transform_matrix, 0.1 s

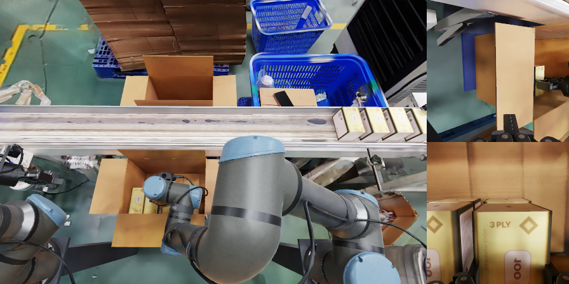R 230 98 -187, 0 0 -100, 0 -100 0, 62. L 271 478 29, 0 -67 -74, 0 -74 67, 0. Camera 99 -99 802, 40 0 -92, 1 -100 0
right matrix: 1.000 0.001 0.000 0.230 0.001 -1.000 0.002 0.098 0.000 -0.002 -1.000 -0.187; gripper: 0.062
left matrix: 1.000 0.002 0.004 0.271 0.004 -0.744 -0.668 0.478 0.002 0.668 -0.744 0.029; gripper: 0.000

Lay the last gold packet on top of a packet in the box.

right matrix: 1.000 0.001 0.000 0.230 0.001 -1.000 0.001 0.098 0.000 -0.001 -1.000 -0.188; gripper: 0.047
left matrix: 1.000 0.001 0.003 0.271 0.003 -0.744 -0.668 0.478 0.002 0.668 -0.744 0.029
